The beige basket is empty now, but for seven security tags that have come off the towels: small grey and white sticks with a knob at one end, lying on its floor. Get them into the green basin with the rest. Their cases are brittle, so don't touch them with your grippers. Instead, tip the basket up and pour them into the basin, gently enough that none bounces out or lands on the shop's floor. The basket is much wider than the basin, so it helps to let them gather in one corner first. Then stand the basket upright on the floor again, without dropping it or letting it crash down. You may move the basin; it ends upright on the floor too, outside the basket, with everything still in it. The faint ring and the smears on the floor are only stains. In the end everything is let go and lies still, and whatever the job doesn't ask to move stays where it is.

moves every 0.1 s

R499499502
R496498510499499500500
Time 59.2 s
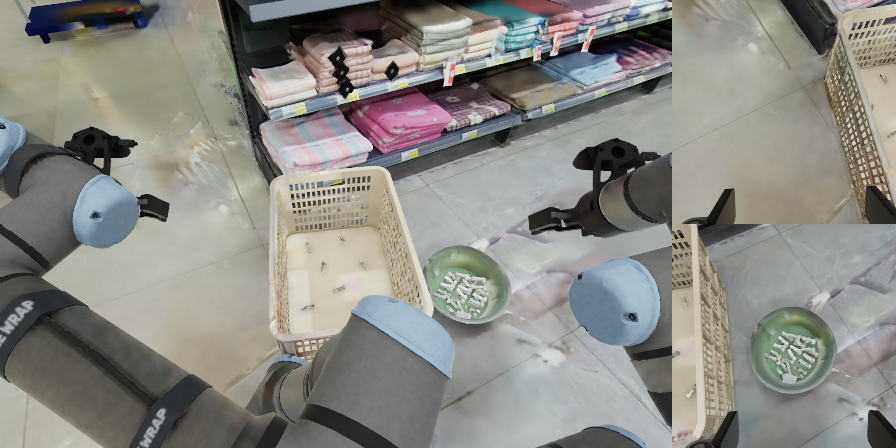C548 R601627354504588547600500492087 L404626367502588547600500495087

R490496521497499500500
R483494536495498500500
R476494552493497500500
R468497568491496500500
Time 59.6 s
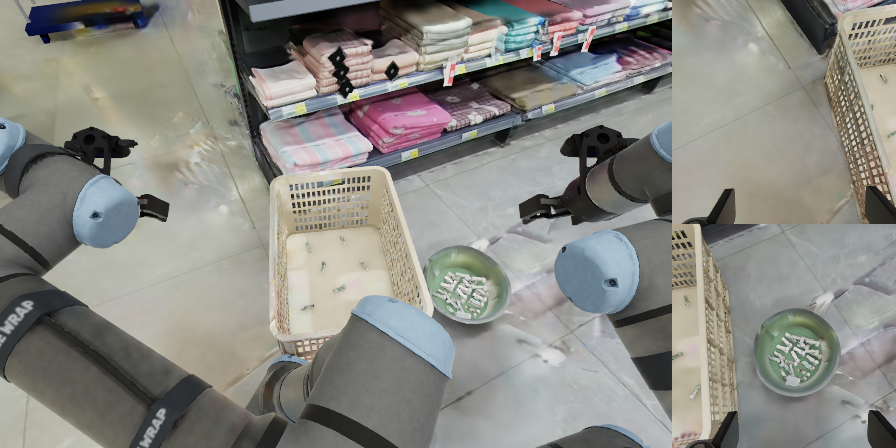C548 R597625361503590544600499493087 L404626367502588547600500495087

R461502583490496500500
R454509597488495500500
R448519609487495500500
R442532617486494499500
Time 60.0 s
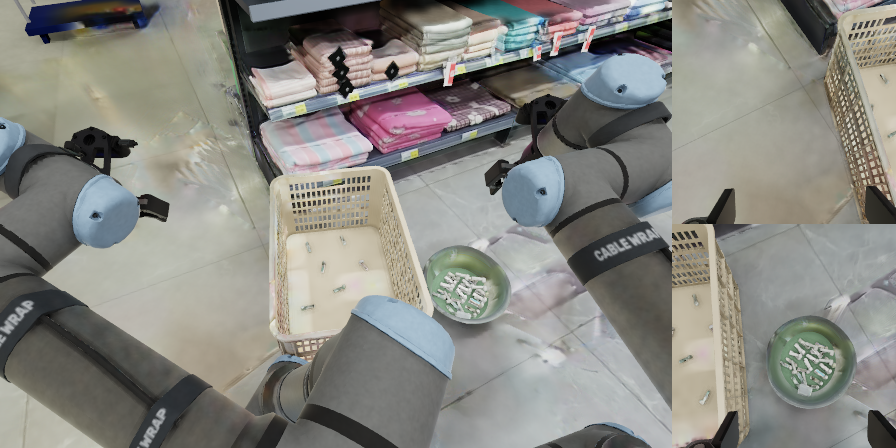C548 R588627383502594535600499497087 L404626367502588547600500495087

R454529592489496499500
R451541595488496499500
R448553598488496500500
R442569606486495500500
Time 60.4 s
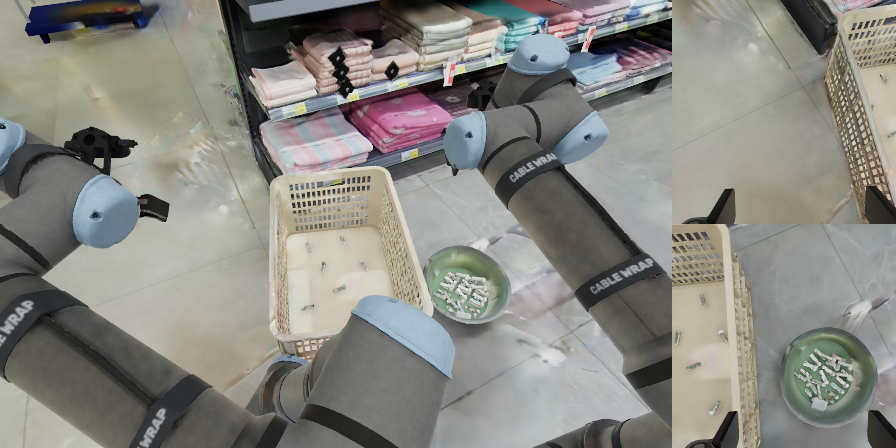C548 R576636408501597526600499501087 L404626367502588547600500495087

R453559584489496500500
R451571585489496500500
R450582583488496500500
R461567564491497500500
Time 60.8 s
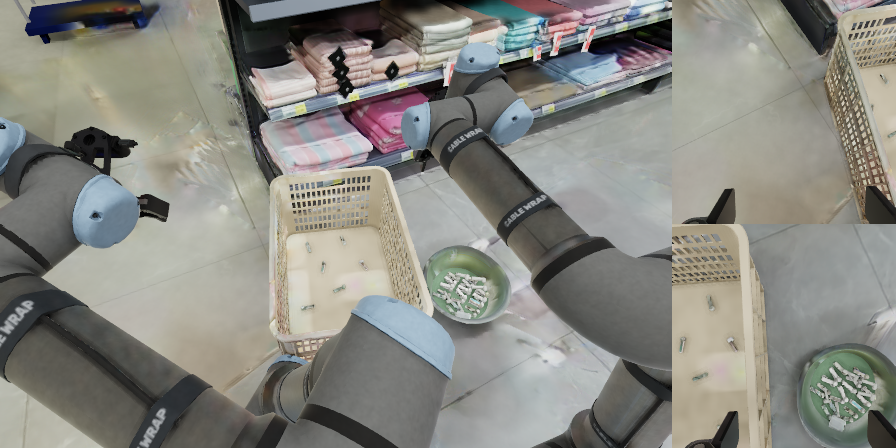C548 R565652429500599516600499504087 L404626367502588547600500495087

R459578565490496500500
R459586562490496500500
R458594561490496500500
R459597557490497500500
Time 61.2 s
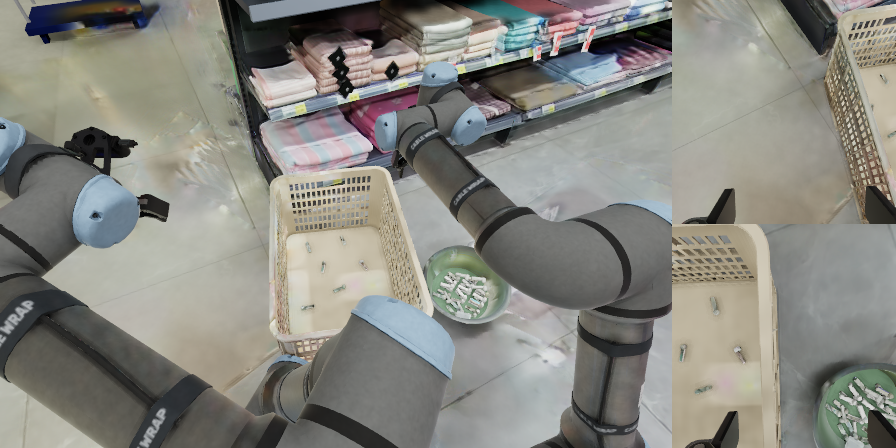C548 R555672445500600508600500507087 L404626367502588547600500495087

R463592548491497499500
R470579538492498499500
R478560526494498500500
R486540516496499500500
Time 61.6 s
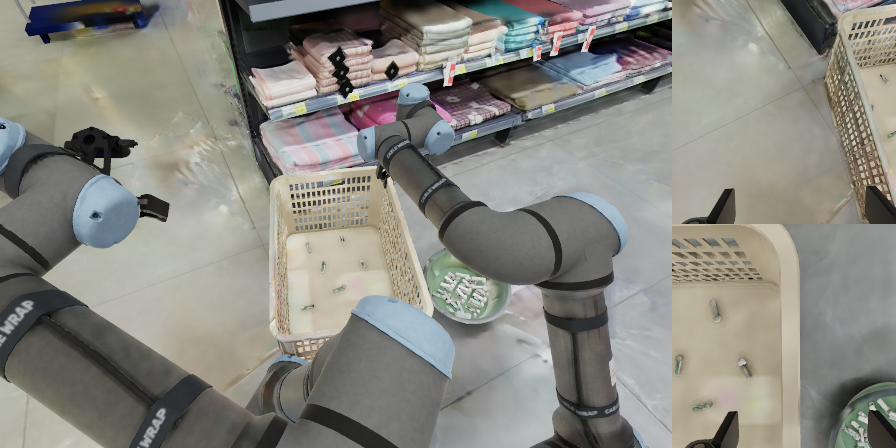C548 R548690454500600502600500509087 L404626367502588547600500495087

R491523509
R495513504
R497506502
R498503501
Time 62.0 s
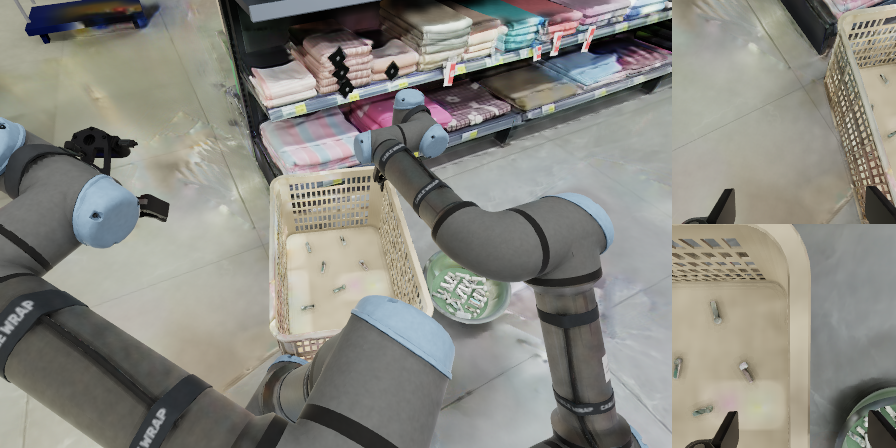C548 R547695456500600500600500509087 L404626367502588547600500495087

R499502500
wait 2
L504506501499500499500
L515522503496499497500
L533547506491498495500
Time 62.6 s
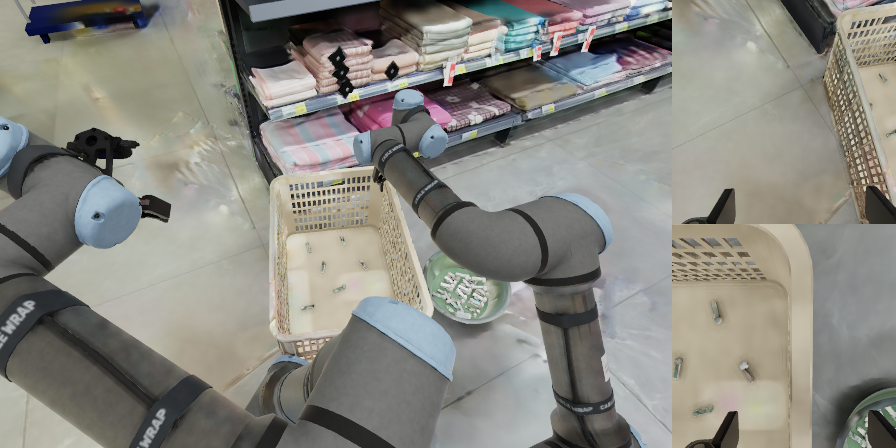C548 R546695456500600500600500509087 L405628367503588546600499495087

L553575507486497492500
L574601504480495492500
L563585501483496493500
L575598494480495495500
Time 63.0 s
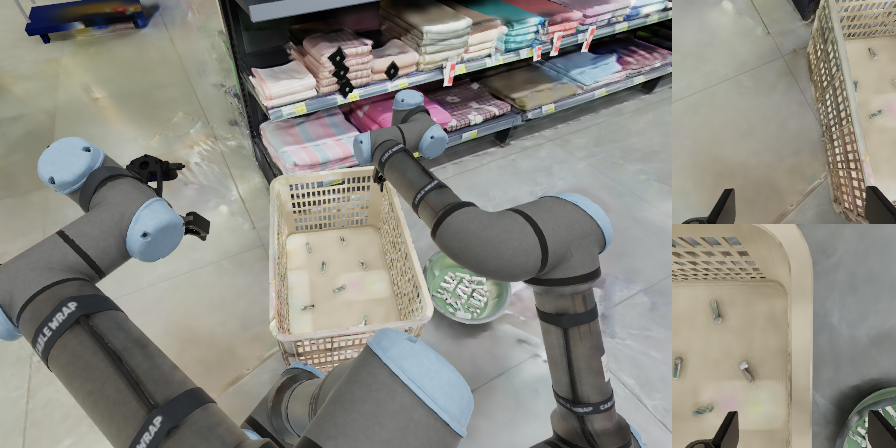C548 R546696456500600500600500509087 L420647368508594534600492498087

L583606483478494498500
L567586484483496499500
L574593474481495501500
L574594465482495504500
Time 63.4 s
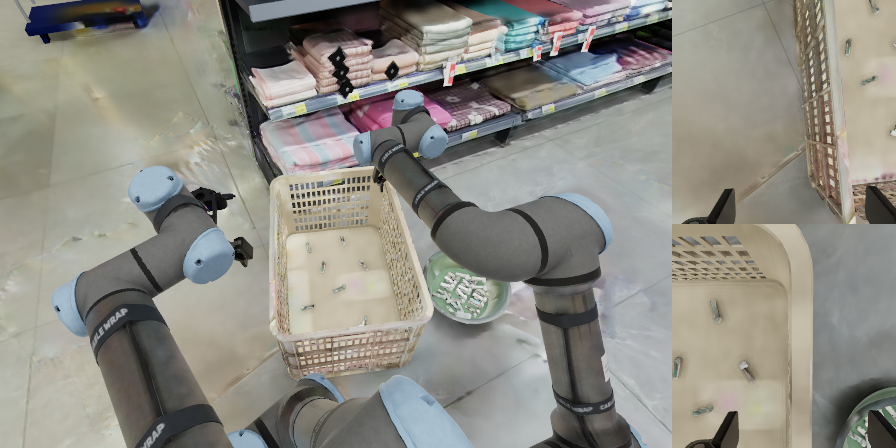C548 R546696456500600500600500509087 L437670364508598519600491504087

L574594458482495506500
L566586455484495507500
L551567461487496507500
L533544472492498505500
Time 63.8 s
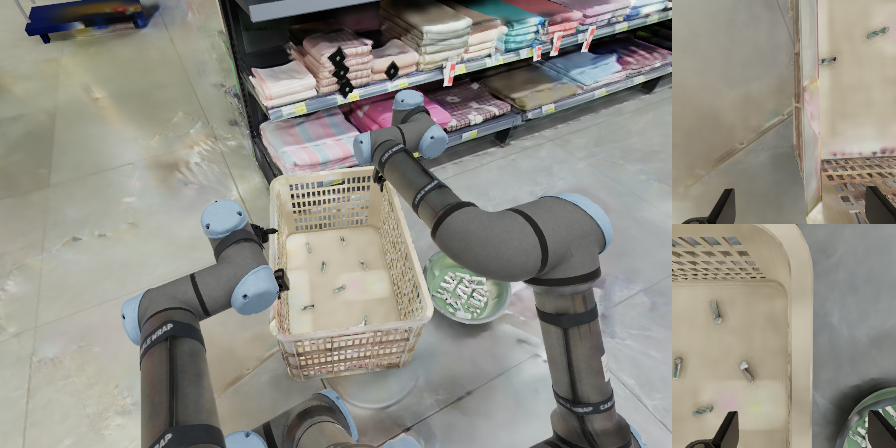C548 R546696456500600500600500509087 L453690354502600506600497509087

L519526483495499504500
L510513491498499502500
L504506496
L502503498
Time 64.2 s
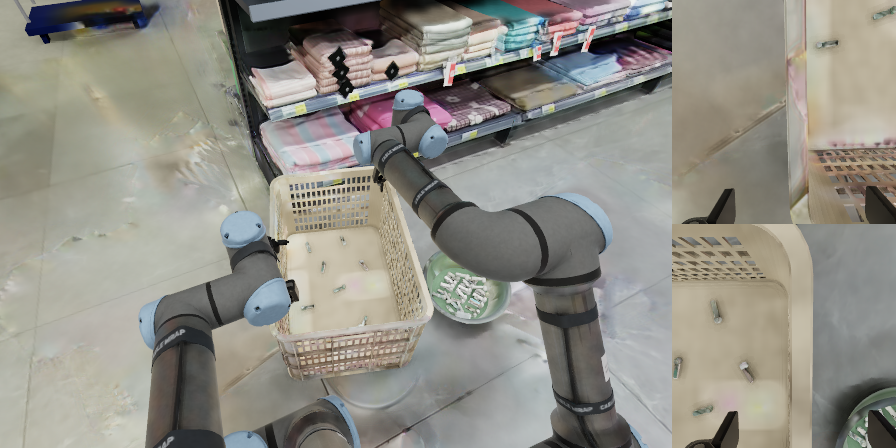C548 R546696456500600500600500509087 L457695351500600503600500510087

L501502499
hold
hold
hold
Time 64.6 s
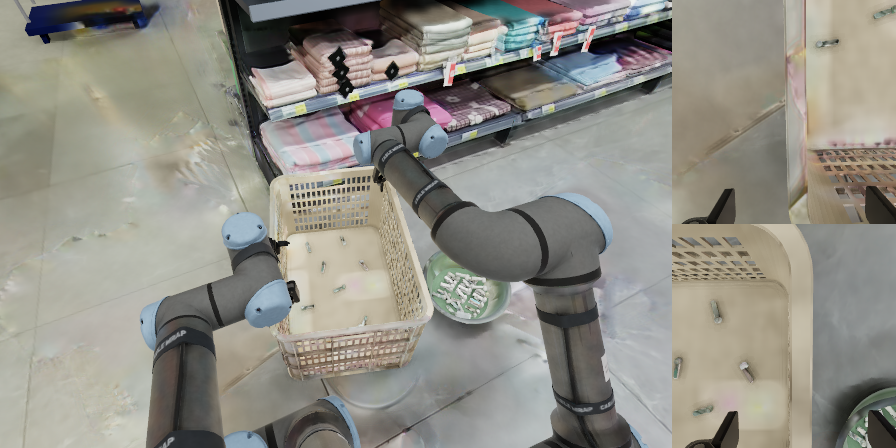C548 R546695456500600500600500509087 L457695351500600503600500510087

hold
hold
R500506500500500500482 L500505499500500500482
R500512499500500500482 L500511499500500500482
R500518498500500500482 L500517498500500500482
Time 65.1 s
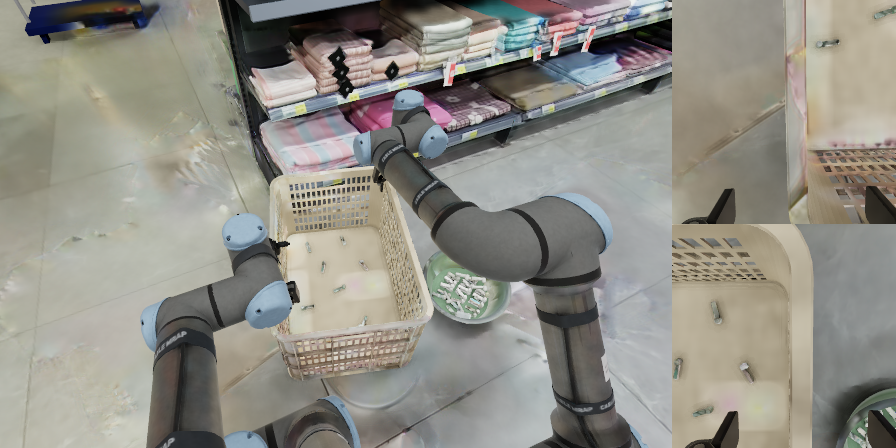C548 R546696456500600500600500509081 L457696351500600503600500510083

R501523497 L501521497
R501525497500500500494 L501523497499500500491
R501525497 L501523497
R501525497 L501522497
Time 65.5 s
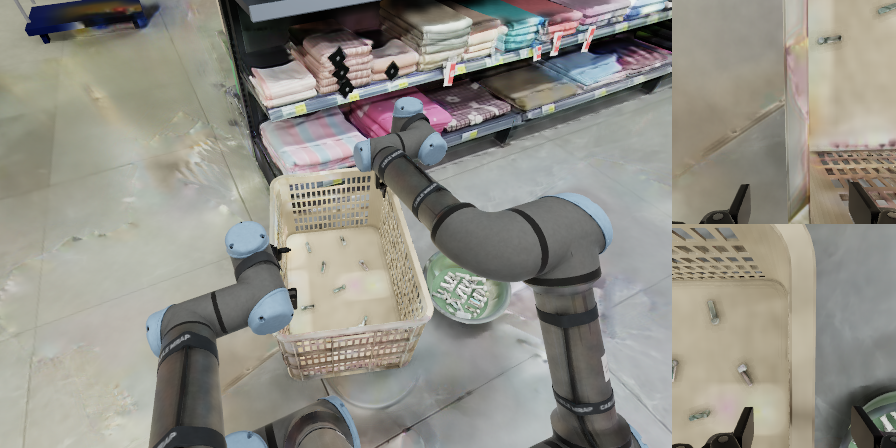C548 R547701456500600501600500509069 L457701350500600503600500510069

R501520497 L501517498
R501519497499500499465 L501516498500500500465
R500518498499500499465 L500514499500500500465
R500518498499500499465 L500514499500500500465
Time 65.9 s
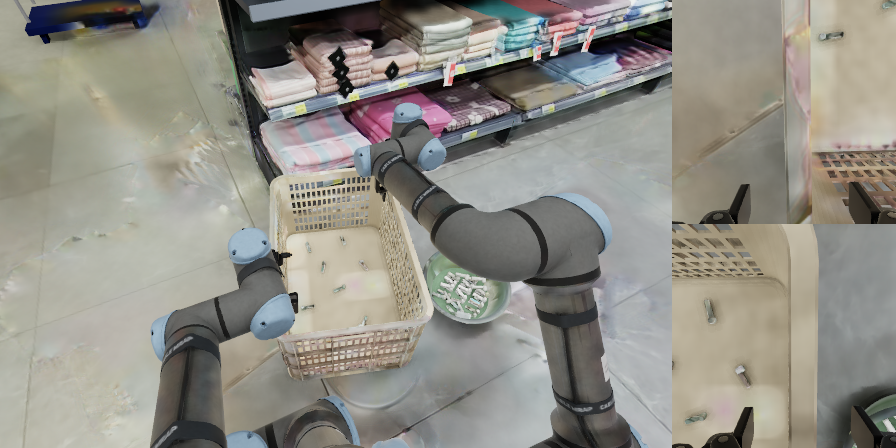C548 R547704455500600501600500509062 L457705350500600503600500510064

R500518499 L500514499
R500517499499500500478 L500513500500500500474
R500517499499500500494 L500512500500500500490
R500516499 L500511500
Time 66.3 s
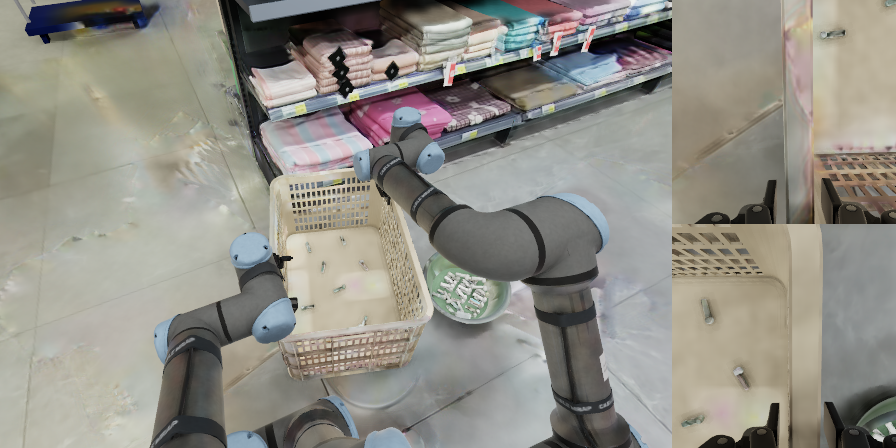C548 R547707455500600500600500509034 L457708350499600503600500510034

R500515499 L500510500
R500513499 L500510500
R500512499 L500509500
R500512499 L500508500
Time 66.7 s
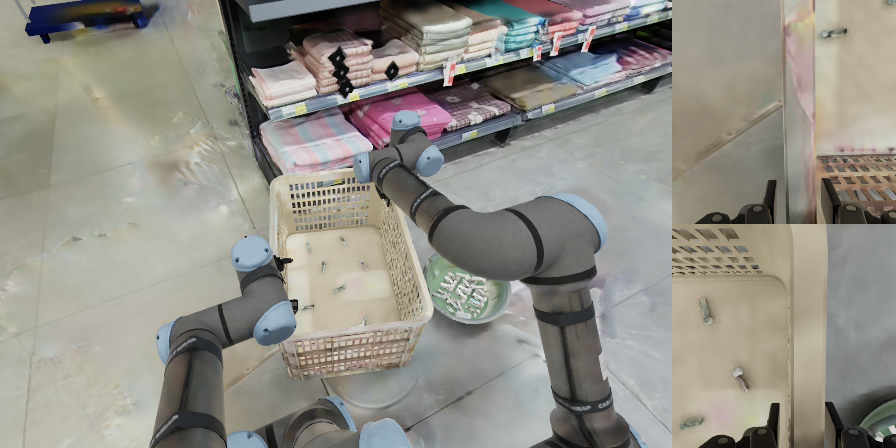C548 R547710455500600500600500509033 L457710350499600503600500510034

R500511499 L500507499
R501511499 L500506499
R501510499 L500506499
R501509499 L500505500
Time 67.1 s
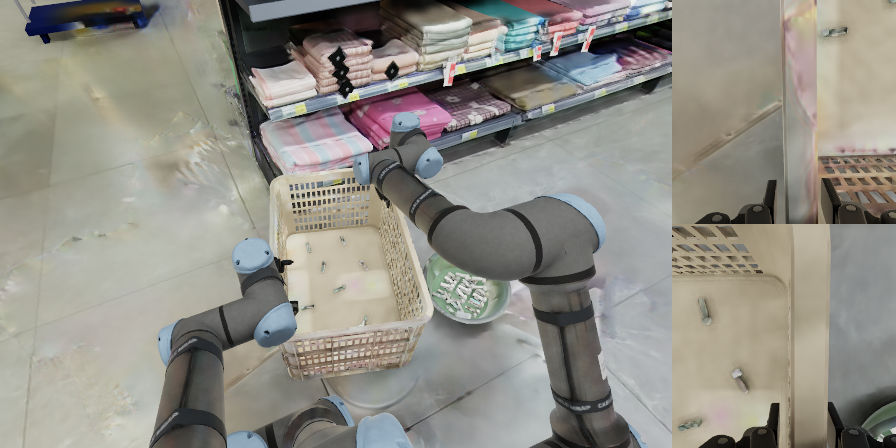C548 R547711455500600500600500509033 L457712350499600503600500510034

R501509499 L500505500
R501509499 L500505500
R501509499 L500505500
R501509499 L500505500
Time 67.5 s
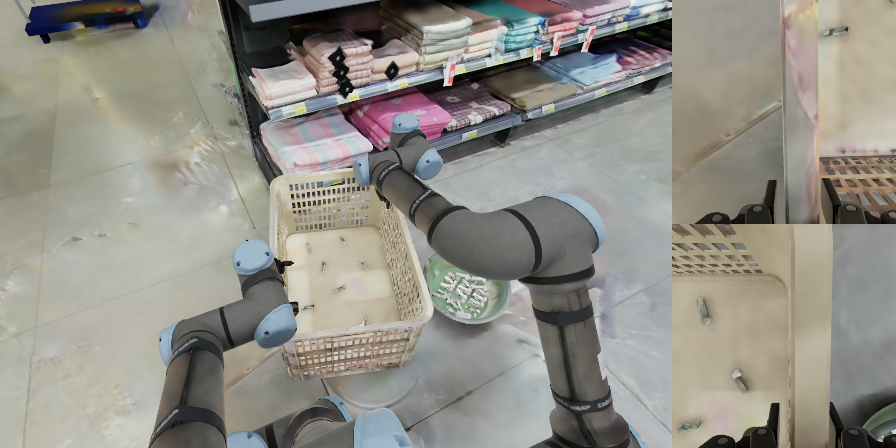C548 R547712456500600500600500510033 L457713350499600503600500510034

R501509499 L500505500
R500509499 L500505500
R501509498 L500505500
R501509498 L500505500
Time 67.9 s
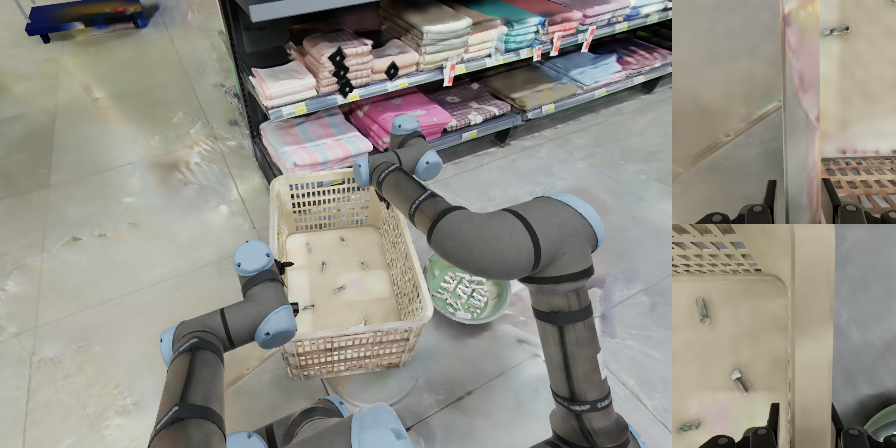C548 R547713456500600500600500510033 L457714350499600503600500510034

R501508498 L500504499
R500507499499500500466 L500503499500500500466
R500506499499500500466 L500502499500500500466
R500505499500500500466 L500501500500500500466
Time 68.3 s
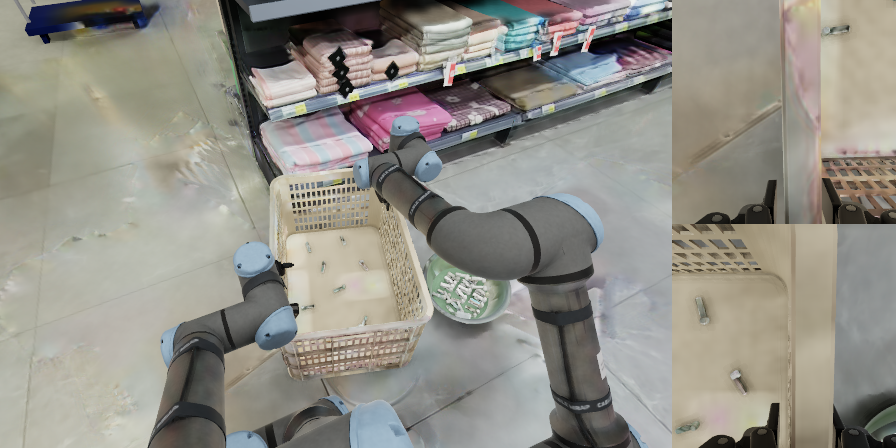C548 R546714455500600500600500510027 L457715350499600503600500510029

R500505499
R501504499500500500480 L500500500499500500476
R501504499500500500480 L500500500499500499480
R501504499499500500480 L500500500499500499480
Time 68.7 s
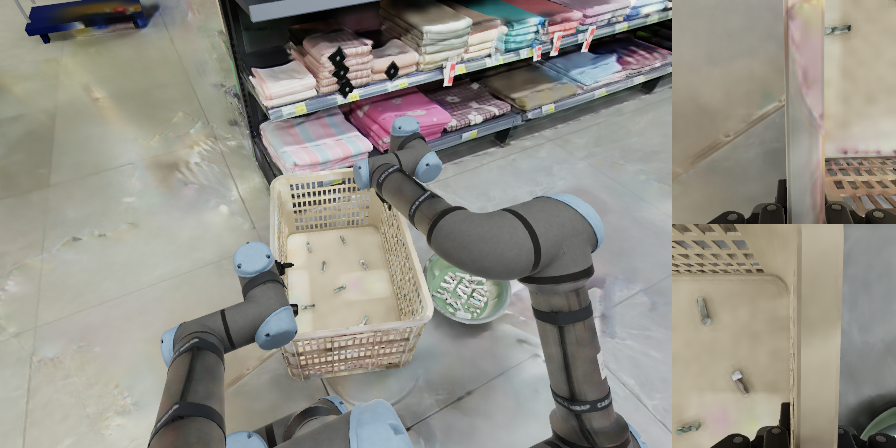C548 R546714456500600501600500510019 L457715350499600503599500510020

R501504498 L500500500500500499480
R501504498
R501504498
R501504499
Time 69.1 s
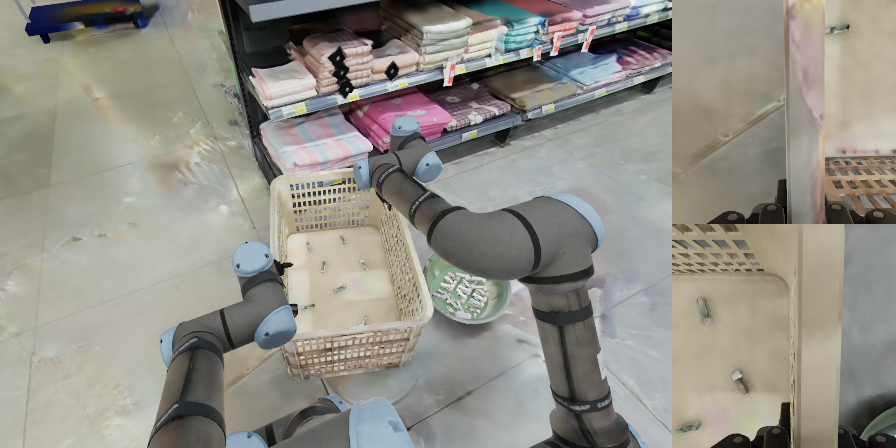C548 R546714455500600501600500510019 L457715350500600503599500510020

R501504499
R501504499
R501504499
R501504499
R501504499
R501504499
R501504499
R501504499
R501504499
R501504499
R501504499
R501504499
R501504499
R501504499
R504498498 L501495500500501501490
R506493496500501500490 L502490500
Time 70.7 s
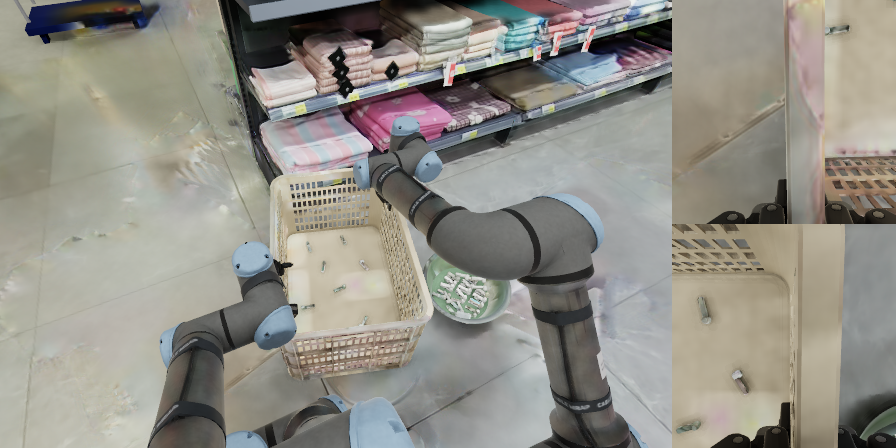C548 R546714455499600500600501510019 L457715350500600503599500510020

R509488495501502501490 L502485500501502502490
R511483494501502501490 L502480501501502502490
R511479494502503502490 L502478502502503502490
R511475495503503502490 L502477502502503502490
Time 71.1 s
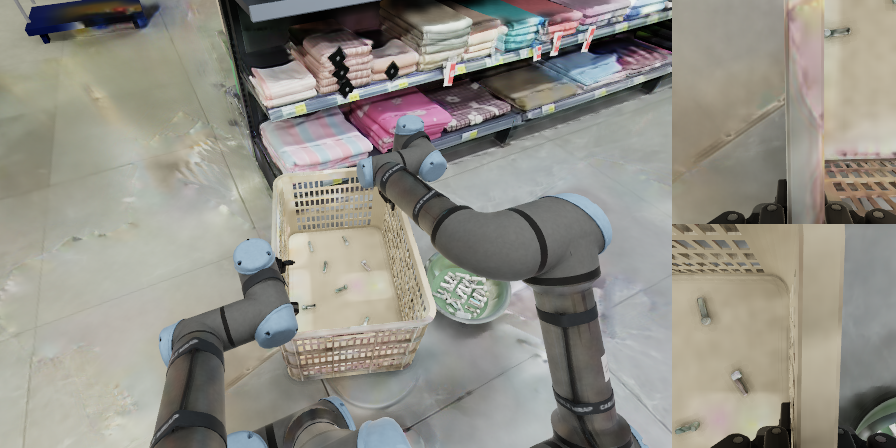C548 R549712454499600500600501508019 L458711350499600504600501508020

R511475495503503502490 L503477502502503502490
R510476496503502502490 L503478502502502502490
R511477495503503503490 L503479503502503503490
R513478495503503503490 L503480504503503503490
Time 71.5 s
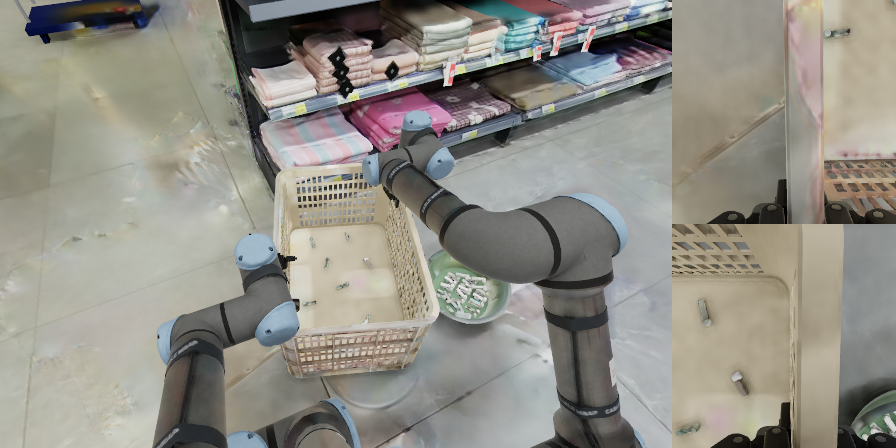C548 R552707452498600502600502506019 L458706350497600505600502506020

R514479494503503504490 L503481504503503503490
R515479494504503504490 L504481505503503504490
R516479493504504504490 L504481505504503504490
R516479493504504504490 L504481505504504504490
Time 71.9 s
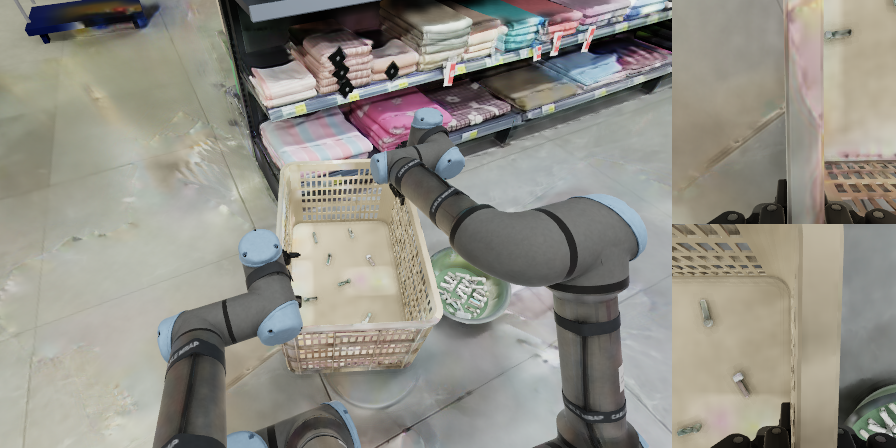C548 R555703450495600504600505504019 L459702351495600508600505504020

R516479493504504504490 L504481505504504504490
R515479493504504504490 L504481505503504503490
R516480494504504504490 L504482506504504504490
R516480494505504504490 L504482506504504504490
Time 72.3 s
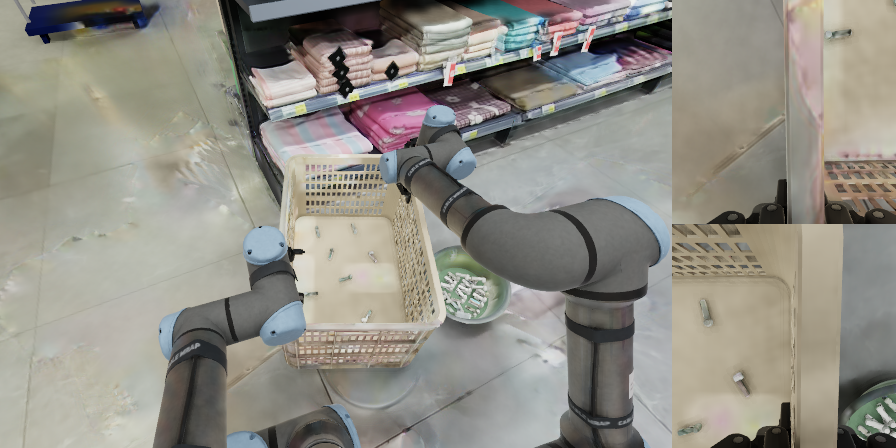C548 R559699449492599507600508501019 L460698352492599511600508501020

R517480494505504504490 L505482507504504504490
R517480494505504504490 L505482507504504504490
R518480494505504504490 L505482508505504504490
R517480493505504504490 L504482508505504504490
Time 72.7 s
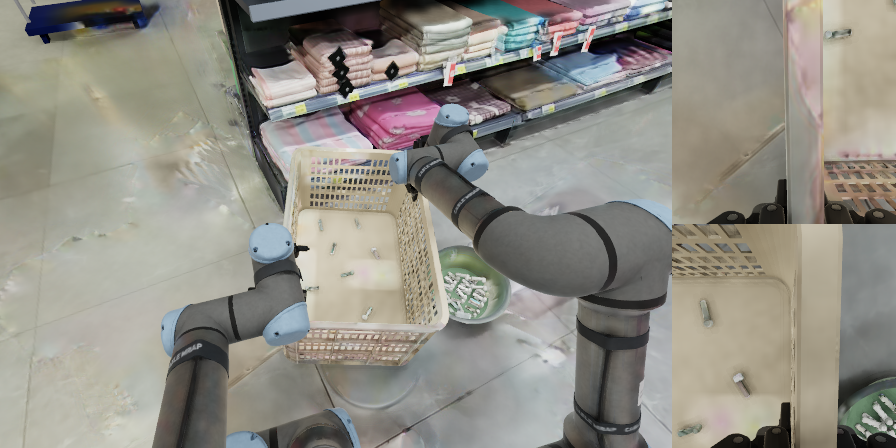C548 R563695447489599511599511498019 L462695353490598514599511498020

R517481493505504504490 L504482508505504504490
R517481493505504504490 L504483508505504504490
R518482494505504504490 L504483509505504504490
R518482494506504505490 L505483510505504505490
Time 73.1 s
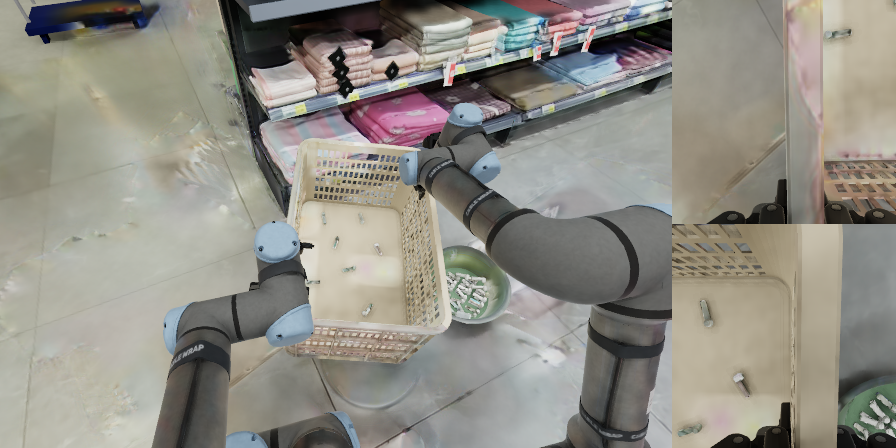C548 R567692445487598515599514495019 L463691355487598518599514495020

R519482494506504505490 L505483510506504505490
R519482494506505505490 L505483511506504505490
R519481494506505505490 L505483511506504505490
R519481494506505505490 L505482511506504505490
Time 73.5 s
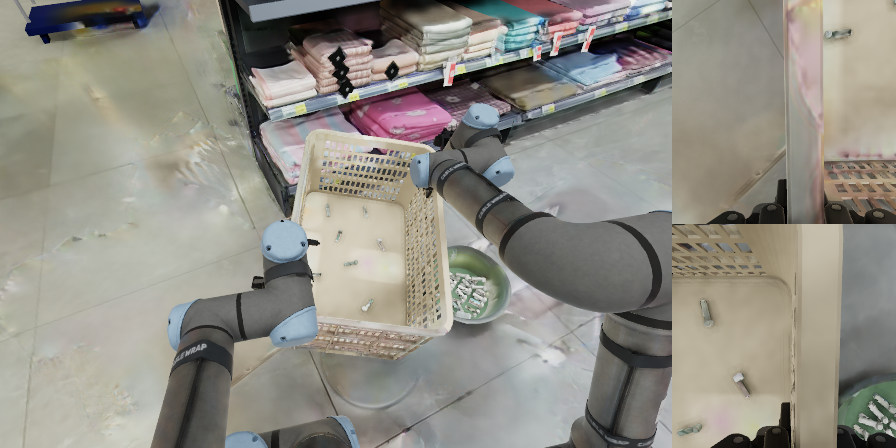C548 R572688443484597520598518492019 L464688357484596523598518492020

R519481494506505505490 L505482511506504505490
R518481494506504504490 L505483511506504505490
R518482494507504504490 L505483511506505505490
R518482495507504504490 L506484512506505505490
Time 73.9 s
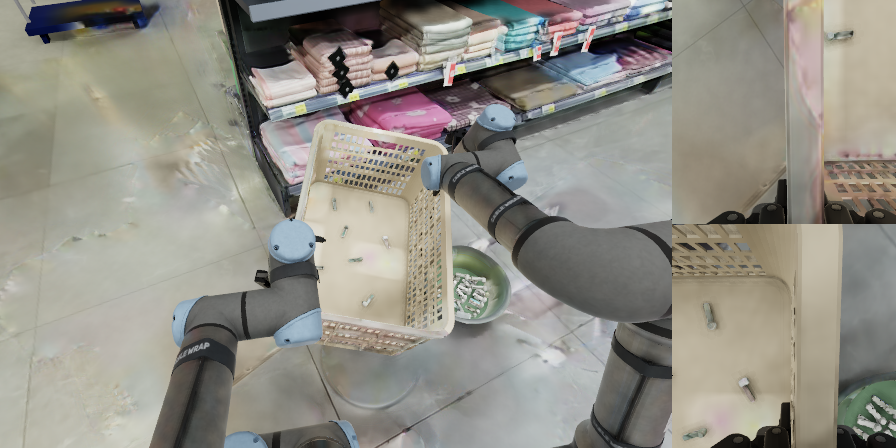C548 R577685442481595525597522490019 L466684359482594528597522490020

R519482495507505505490 L506484513507505505490
R519482495507505505490 L507484513507505505490
R519482495507505505490 L507484514507505505490
R520482494507505505490 L507484514507505504490
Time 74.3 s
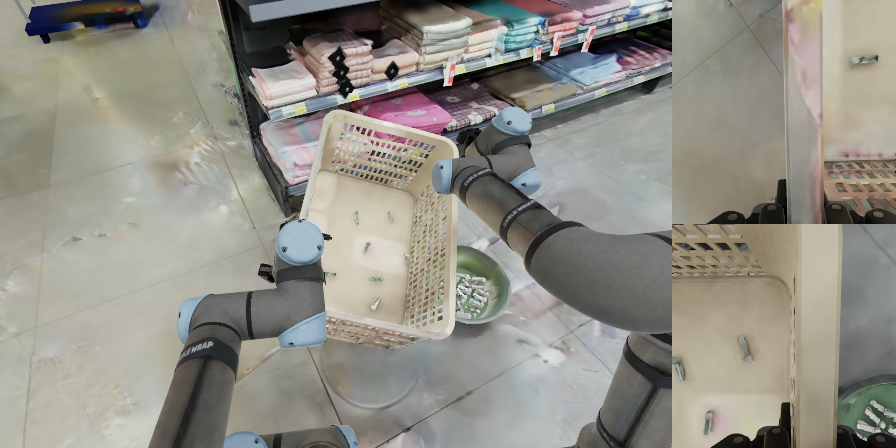C548 R581682440479593530596526487019 L467681362479592534596526487020

R520482494508505505490 L507484514507505504490
R517484495507504504490 L506485513506504504490
R518484496507504504490 L506485513507504504490
R518485496507504504490 L507485514507504504490
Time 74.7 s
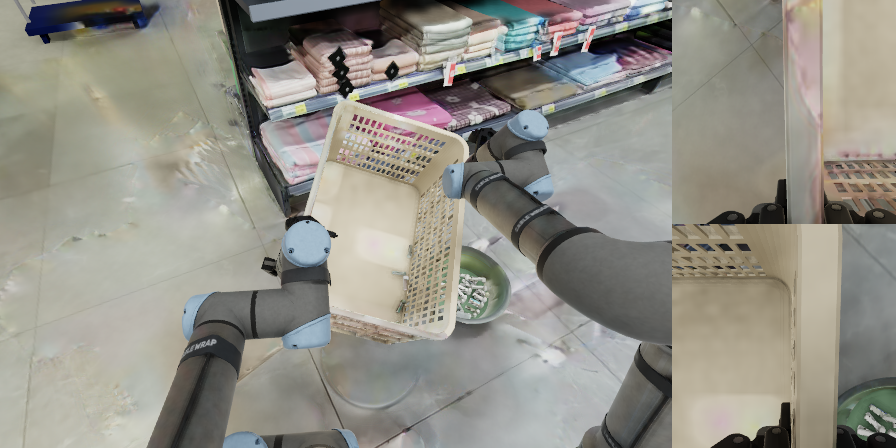C548 R586679439477590536594530485019 L469678365478589539594530485020

R519484496508505505490 L507485515508504505490
R520484495508505505490 L508485516508505505490
R521484495508505505490 L508485517508505505490
R521484495508505505490 L508485517508505505490
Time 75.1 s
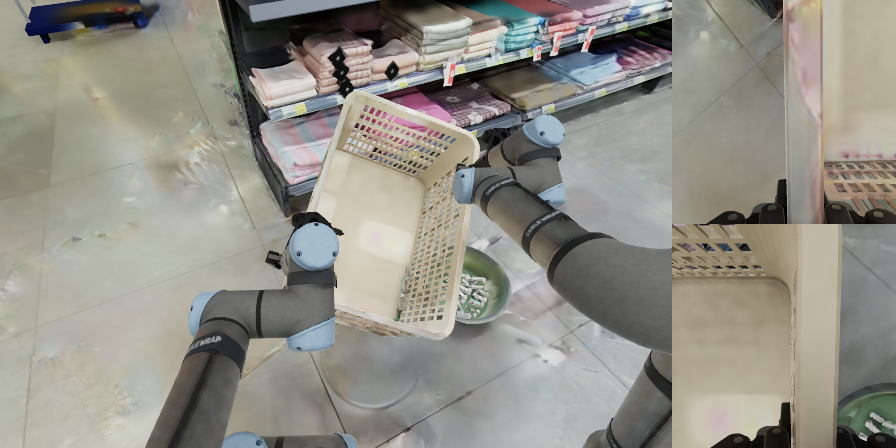C548 R590676438475587542593534483019 L471675368476586545593534483020

R520484495508505505490 L508486516508505504490
R520484495508505504490 L509486516508505504490
R520484495509505504490 L509486517508505504490
R521485495509505504490 L510487517508505505490
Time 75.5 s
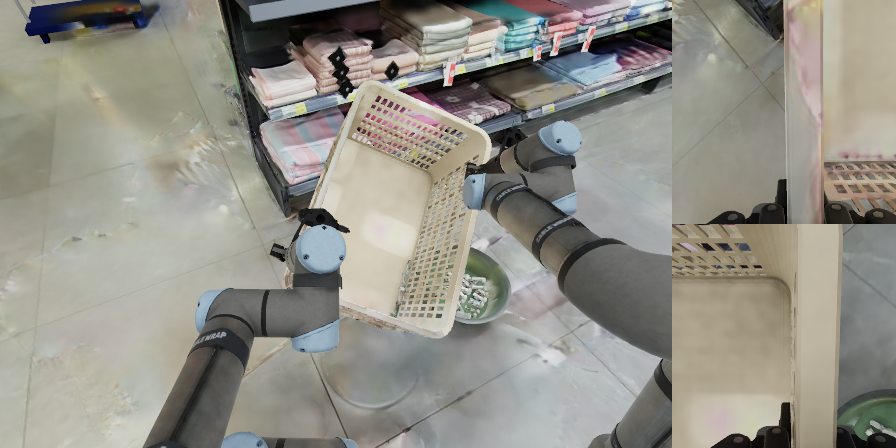C548 R595673436474584548591538482019 L473672372476582552591538482020

R521485495509505504490 L510487517508505505490
R521485495509505505490 L511487517509505505490
R521484496509505505490 L511487517509505505490
R518486496508504504490 L509489515508504504490
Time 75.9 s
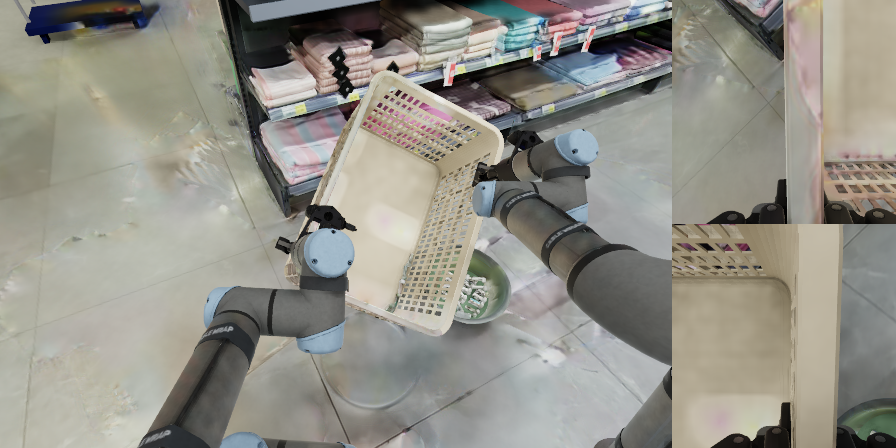C548 R601670435474579555588543481019 L475670376475577558588543481020

R518486496509505504490 L510489516508504504490
R519487496509505504490 L510490516508504503490
R520486496509505504490 L511490517508505504490
R521486496510505504490 L512490518509505504490
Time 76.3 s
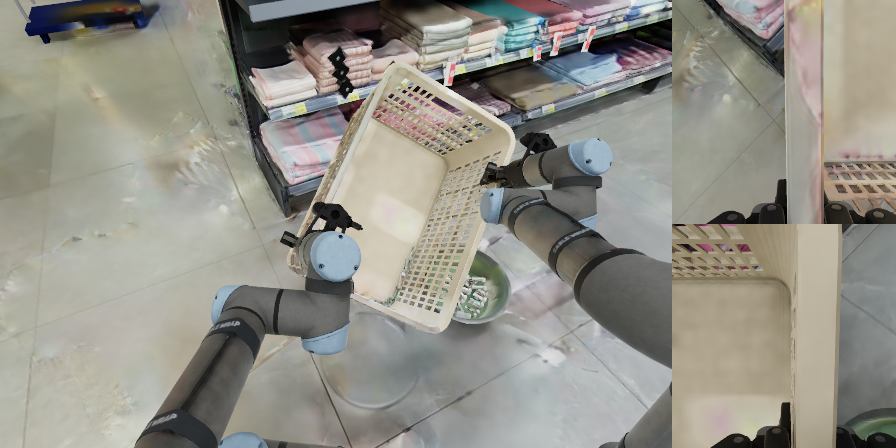C548 R605668434474575561586546480019 L478667380475573564586547481020

R522486495510505504490 L513489518509505504490
R522486495510505504490 L513489519509505504490
R518488496508504503490 L511491515508504503490
R518488496508504503490 L511491515508504503490
